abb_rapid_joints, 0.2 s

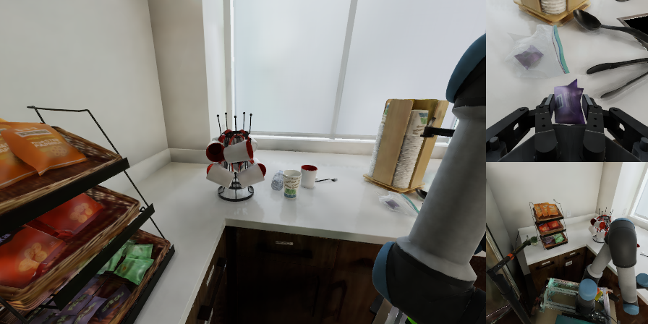R joints -287 -77 145 -198 -68 -24, 84 -514 70, 19 -68 -70, -96 -27 0, 40. Camera 203 411 504, 64 -69 -34, -74 -68 0
MoveAbsJ [-286.5,-76.7,144.7,-198.5,-68.0,-23.7], vmax, fine, tool0;
g_MoveTo 40.1;

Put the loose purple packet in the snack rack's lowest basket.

MoveAbsJ [-277.0,-91.7,149.5,-191.8,-78.7,-11.4], vmax, fine, tool0;
